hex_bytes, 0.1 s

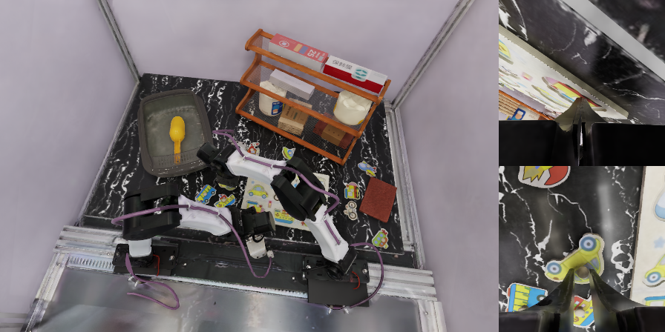R -63 952 451, 8 92 38, 97 2 -25, 12. L 16 960 339, 28 87 41, -86 42 -30, 0. Camera 975, 1 88 48, 100 -1 0

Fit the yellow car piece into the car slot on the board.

800800800800800800FFF8008008007FA7F5806FFF
